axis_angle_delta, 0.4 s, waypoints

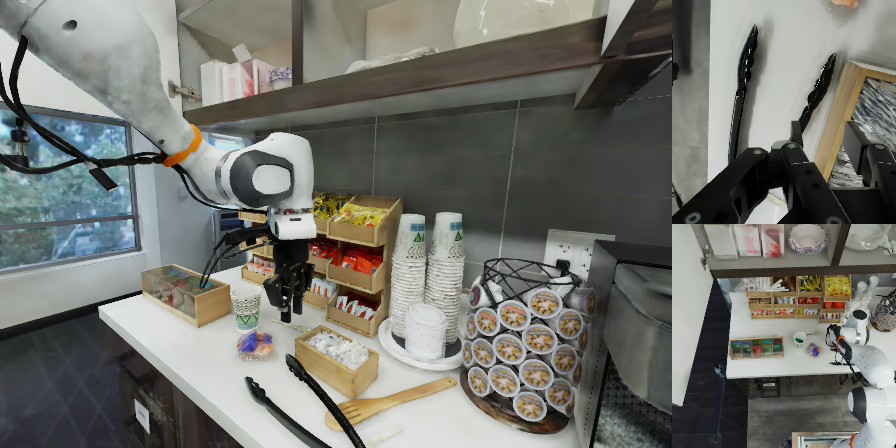R 588 -33 163, 0 0 -100, 99 15 0, 36. Camera 222 -412 435, 79 59 -16, 60 -80 2

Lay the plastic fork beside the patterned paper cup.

position: 0.2 -0.1 0.0; rotation: -0.28 0.52 -0.81 0.6; gripper: 3.6
